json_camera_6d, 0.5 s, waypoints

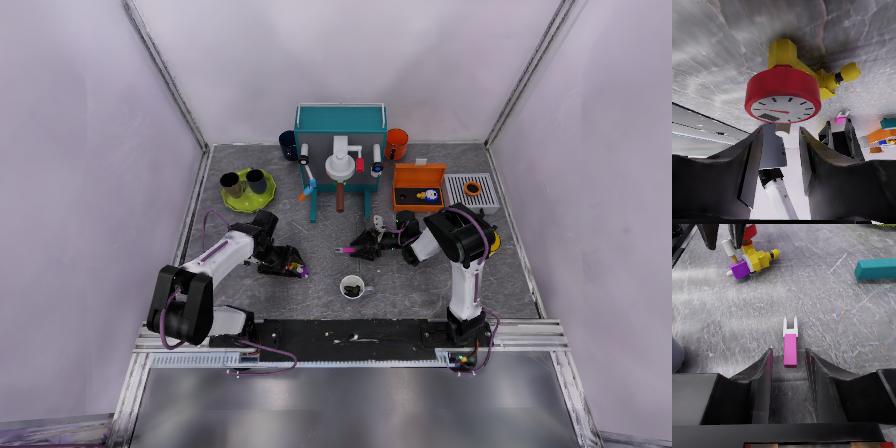R 57 82 1022, -99 9 14, -1 -85 53, 34. L -116 139 952, 37 47 80, 23 -88 41, 36. Camera 951, -1 -50 -87
{"right": {"position": [0.057, 0.082, 1.022], "rotation": [-0.170, -0.517, -0.839, -0.005, -0.851, 0.526], "gripper": 0.034}, "left": {"position": [-0.116, 0.139, 0.952], "rotation": [-0.901, -0.030, 0.432, 0.228, -0.881, 0.414], "gripper": 0.036}}

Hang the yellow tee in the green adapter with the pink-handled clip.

{"right": {"position": [0.053, 0.082, 1.026], "rotation": [-0.160, -0.515, -0.842, 0.013, -0.854, 0.520], "gripper": 0.034}, "left": {"position": [-0.111, 0.138, 0.961], "rotation": [-0.903, -0.028, 0.428, 0.219, -0.888, 0.403], "gripper": 0.037}}
